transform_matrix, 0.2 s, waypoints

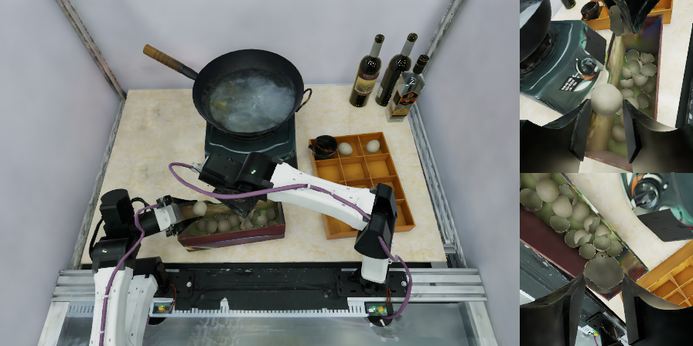R 183 41 197, 37 23 -90, 81 -55 19, 41. L 160 175 189, 42 -88 -21, -89 -35 -31, 40. Camera -154 -25 959, 48 3 -88, 0 -100 -4
right matrix: 0.457 0.811 0.366 0.183 0.801 -0.554 0.226 0.041 0.386 0.189 -0.903 0.197; gripper: 0.041
left matrix: -0.196 -0.885 0.422 0.160 -0.316 -0.351 -0.882 0.175 0.928 -0.306 -0.211 0.189; gripper: 0.040

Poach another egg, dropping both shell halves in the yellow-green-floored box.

right matrix: 0.474 0.804 0.359 0.180 0.827 -0.547 0.134 0.029 0.304 0.233 -0.924 0.176; gripper: 0.030
left matrix: -0.163 -0.902 0.399 0.157 -0.291 -0.342 -0.893 0.174 0.943 -0.262 -0.207 0.178; gripper: 0.029
